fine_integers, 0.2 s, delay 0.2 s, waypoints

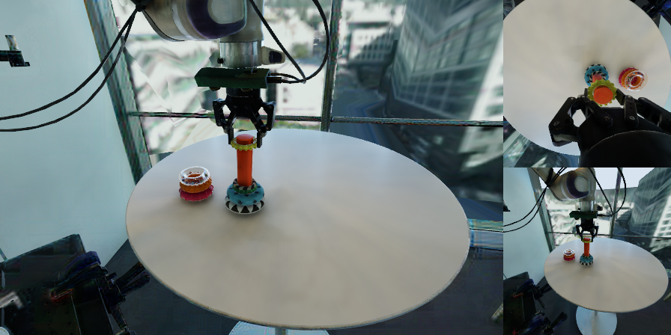R 573 31 177, -1 0 -100, -55 84 1, 66. Camera 223 -436 420, 55 69 -47, 78 -63 -3
57334,3110,17704,8958,-30061,-87,6625

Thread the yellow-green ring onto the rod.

56830,3034,17507,8953,-30091,-37,4696
